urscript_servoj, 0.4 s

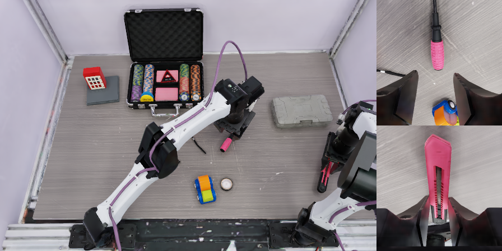R joints -29 94 57 -54 0 -3, 203 -415 47, -2 1 -100, -42 -91 0, 24. L joints -52 147 147 -76 -5 -16, 319 -98 83, 21 -14 -97, -57 -82 -1, 48. Camera -156 19 971, 49 2 -87, 0 -100 -2
servoj([-0.5011, 1.6480, 1.0006, -0.9466, -0.0007, -0.0579]) # right
rq_move(190) # right
servoj([-0.9147, 2.5704, 2.5640, -1.3228, -0.0846, -0.2832]) # left
rq_move(121) # left

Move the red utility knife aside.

rq_move(224) # right
servoj([-0.9137, 2.5877, 2.5901, -1.3374, -0.0871, -0.2853]) # left
rq_move(123) # left
